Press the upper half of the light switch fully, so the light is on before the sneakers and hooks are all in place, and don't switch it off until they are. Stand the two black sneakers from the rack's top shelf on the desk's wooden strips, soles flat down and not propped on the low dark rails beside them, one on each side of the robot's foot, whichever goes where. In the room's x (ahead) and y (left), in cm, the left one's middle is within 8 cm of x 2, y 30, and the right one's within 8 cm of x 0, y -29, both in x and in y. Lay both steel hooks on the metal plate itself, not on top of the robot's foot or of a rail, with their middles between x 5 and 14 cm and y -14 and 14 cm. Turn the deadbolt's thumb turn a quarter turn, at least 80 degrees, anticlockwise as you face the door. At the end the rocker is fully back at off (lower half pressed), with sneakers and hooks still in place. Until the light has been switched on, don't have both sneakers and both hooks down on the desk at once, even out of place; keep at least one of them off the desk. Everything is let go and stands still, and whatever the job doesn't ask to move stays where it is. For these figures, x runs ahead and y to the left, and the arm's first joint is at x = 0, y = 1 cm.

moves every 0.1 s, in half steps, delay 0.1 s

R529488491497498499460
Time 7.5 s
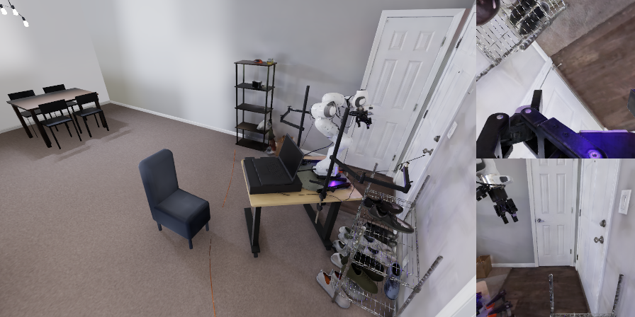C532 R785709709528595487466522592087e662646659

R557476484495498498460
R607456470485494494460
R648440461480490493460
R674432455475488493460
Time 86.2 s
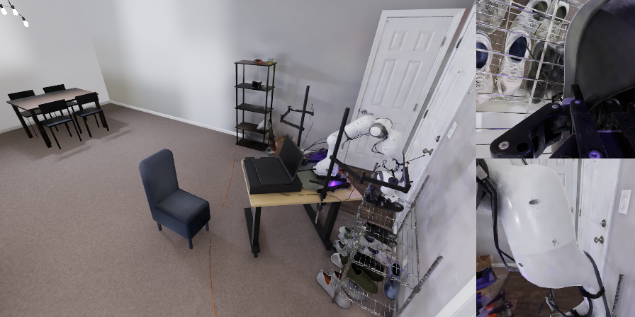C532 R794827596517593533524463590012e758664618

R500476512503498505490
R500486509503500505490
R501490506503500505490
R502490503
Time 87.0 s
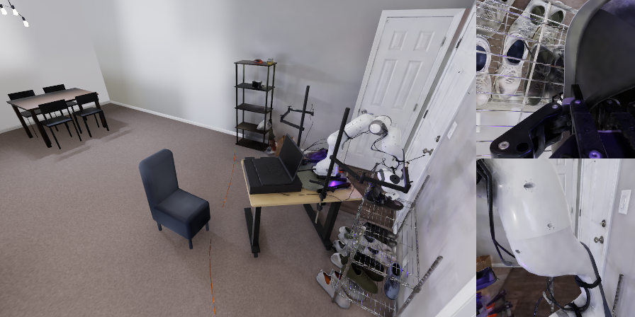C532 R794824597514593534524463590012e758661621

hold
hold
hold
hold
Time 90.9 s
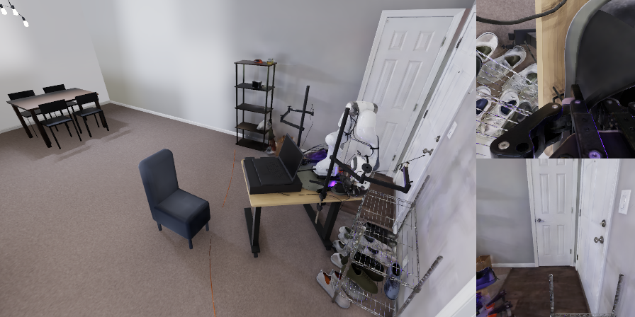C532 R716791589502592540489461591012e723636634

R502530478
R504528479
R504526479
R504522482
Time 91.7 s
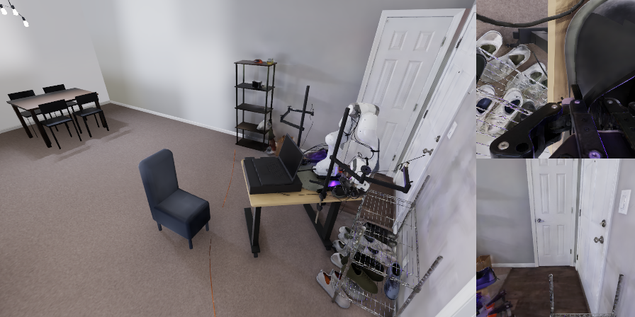C532 R715795587503592538488462592013e724638630

R502502495
R502502495
R502502495
R502502495
R502502495
R502502495
R502502495
R502502495
R502502495500500500523
R502500495500500500523
R502500495500500500523
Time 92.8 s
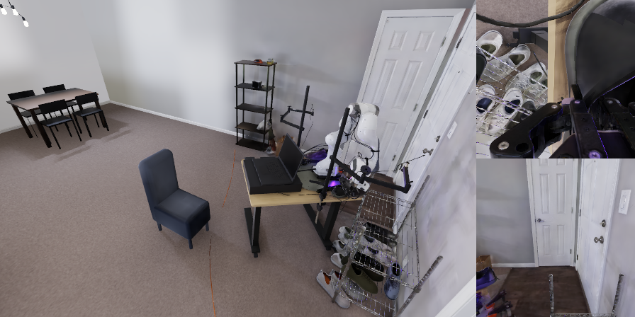C532 R716795587503592538488463592017e724639630

R499498498501498502515
R497470490500498500507
R495442482
R493418476
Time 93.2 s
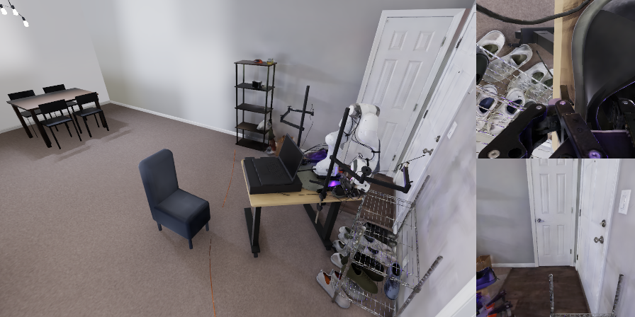C532 R716796585503593537488463592036e725639630

R492398474
R518384492
R544376512497500499500
R588390554493496499500
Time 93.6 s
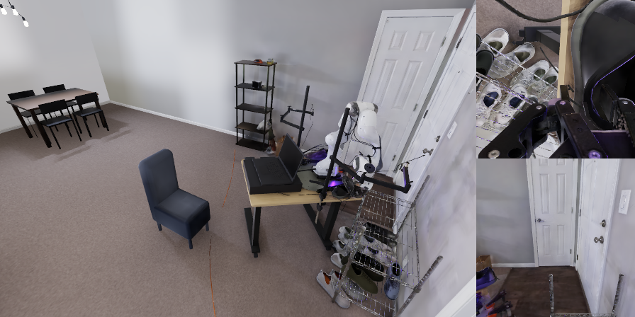C532 R718784579503593537486464592036e721635637

R621406588490494499500
R645422618489494497500
R650432636489492497500
R646434633486492496500
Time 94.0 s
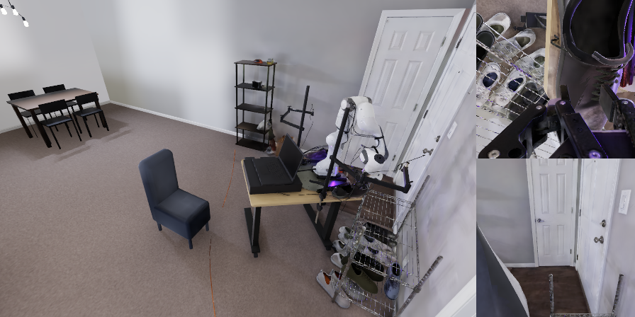C532 R736774587504594534483467593036e717631649

R641434627482492496500
R640432619480494493500
R640430614479494491500
R640424607479494491500
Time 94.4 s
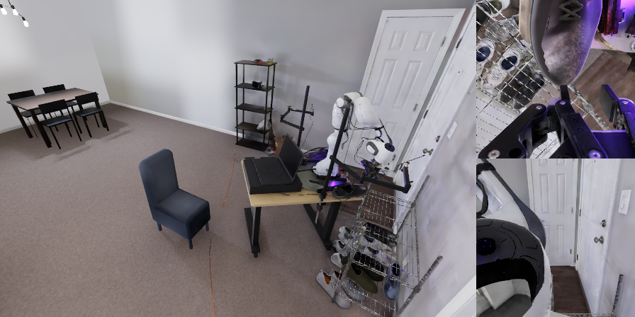C532 R763765604503596526475475594036e710629665

R638422599479492491500
R638416590478492489500
R637412581478492489500
R638404569476490490500
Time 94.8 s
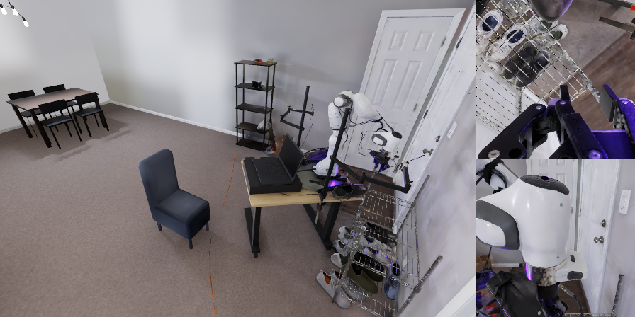C532 R784756616506598517469485594036e706629673

R640398561476490490500
R640392552476490490500
R639390543475488491500
R634386530473488492500
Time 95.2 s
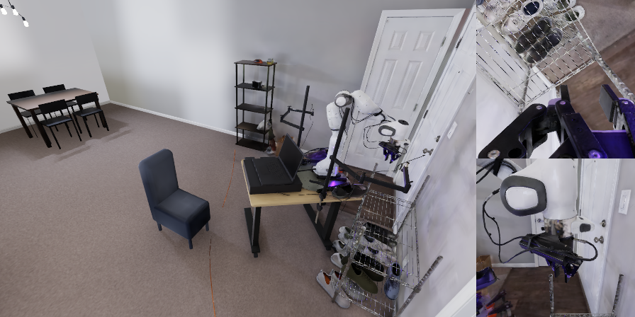C532 R810739627513599505461501592036e705629676

R632384522472486495500
R633384517470486496500
R633384512471486498500
R635382511471488498500
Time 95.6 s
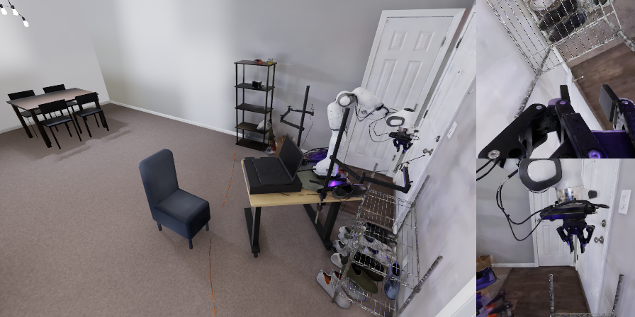C532 R829723631519598493454515587036e709629676

R636382509471488498500
R637380508471488498500
R639380507471488498500
R640378504470488496500
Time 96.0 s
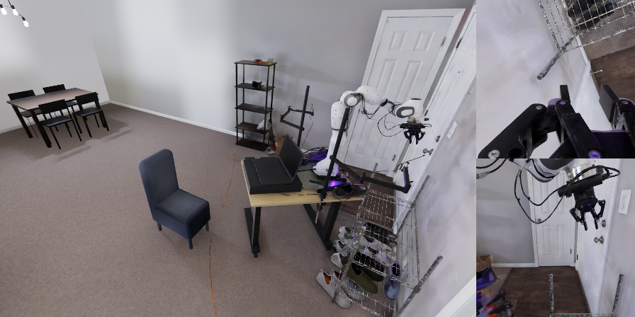C532 R850705635525595482446530579036e718629673

R642378503470490496500
R643376505469490494500
R644376504469490494500
R647392516468490493500
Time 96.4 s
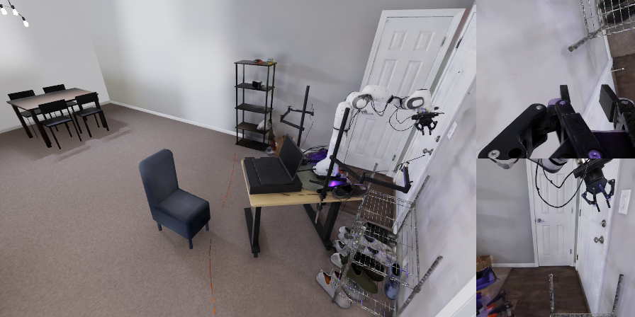C532 R874686639533589470440545566036e733631668

R649408529466488492500
R641448551466488492500
R631480569465488490500
R604508570469492490500
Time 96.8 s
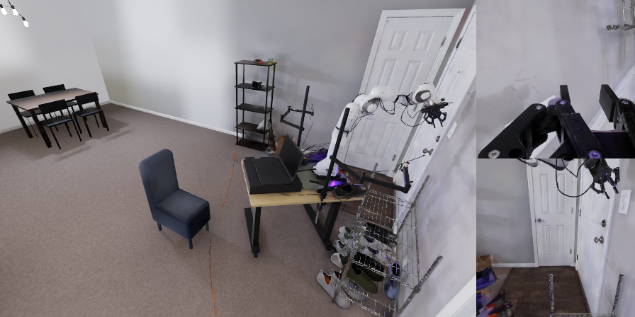C532 R895677648542582460436558551036e748636665

R582520564472494491500
R554514543477498492500
R538504527482500492500
R524488505486502492500
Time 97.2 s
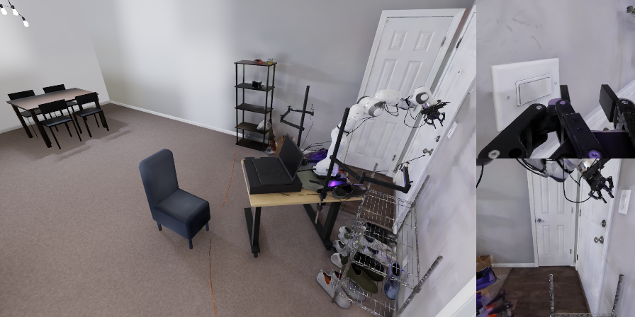C532 R904683659546577456434563542036e757641667

R511478491491504492500
R506474485492506493500
R502474483492506493500
R500476484493506495500
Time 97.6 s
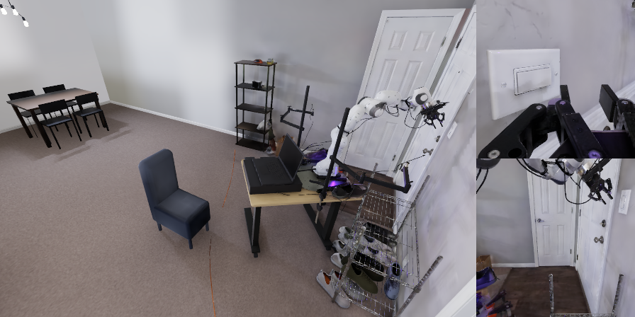C532 R906684661547576455434564540036e759643667

R500478484493506495500
R499482487495506496500
R497488490496506497500
R494494494
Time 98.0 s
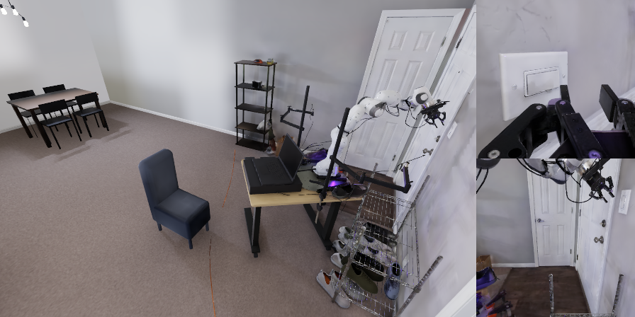C532 R907681659548574453437567539036e759643667

R494498497
R495500498
R495500498
hold
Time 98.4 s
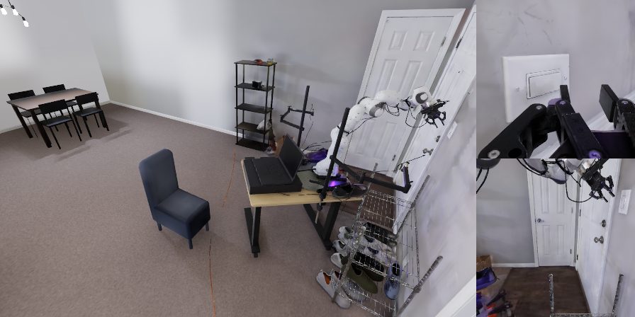C532 R907681659547573451437567540036e759643668

hold
hold
hold
R519514485500500500463
R538528469500500500463
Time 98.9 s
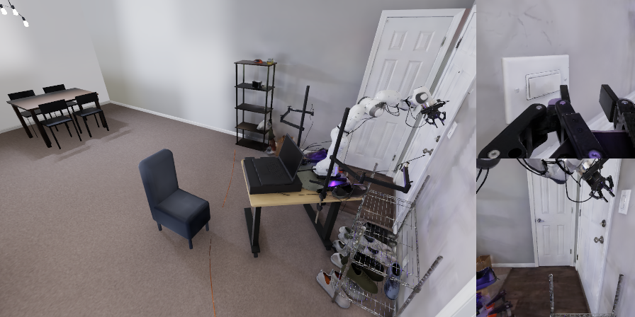C532 R907681658547573451437567540035e759643667

R558542456500498500466
R575552451500498500475
R574544461502496499484
R567532472502494499493
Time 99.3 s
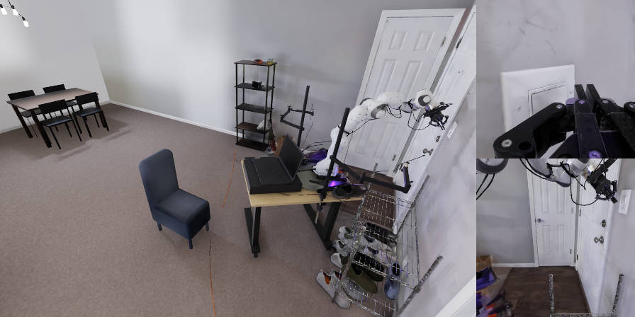C532 R911686652545573449438567541003e763646666

R554516486501492497500
R543504492499492498500
R536498496499492498500
R532498496500492500500
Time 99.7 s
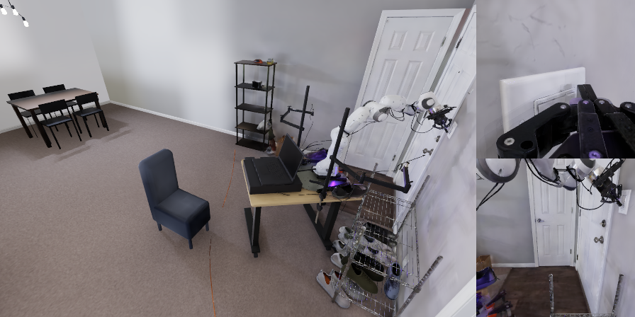C532 R917689649546573450438567542000e769651665

R531500494500492500500
R528502493500494500500
R528504493
R528506493
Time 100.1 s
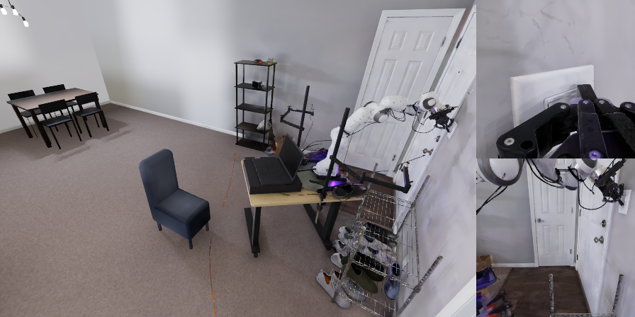C532 R919688648547573450439567541000e770652665

R525506495498494501500
R524506493498494501500
R524506493498494501500
R523506492500494500500
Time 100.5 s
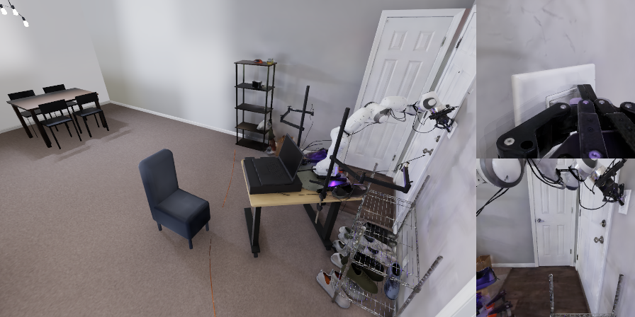C532 R919688648546573450438567541000e771653665

R502494508500494500500
R483484523500494500500
R462472538500494500500
R439464550
